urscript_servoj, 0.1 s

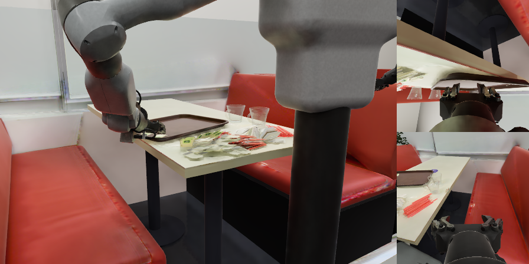R joints 84 -75 -86 116 4 -28 -78, 300 -453 137, 76 30 -57, 38 -93 2, 89. L joints 64 -23 4 -88 130 15 -20, 481 305 23, 72 -56 -41, 61 79 0, 50. Camera -617 567 288, 91 -35 -23, -36 -93 -1
servoj([1.4670, -1.3038, -1.4975, 2.0304, 0.0657, -0.4928, -1.3691]) # right
rq_move(0) # right
servoj([1.1235, -0.3971, 0.0645, -1.5370, 2.2622, 0.2614, -0.3451]) # left
rq_move(111) # left

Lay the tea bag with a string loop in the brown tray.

servoj([1.1415, -0.3676, 0.0557, -1.5644, 2.2426, 0.2683, -0.3394]) # left
rq_move(109) # left
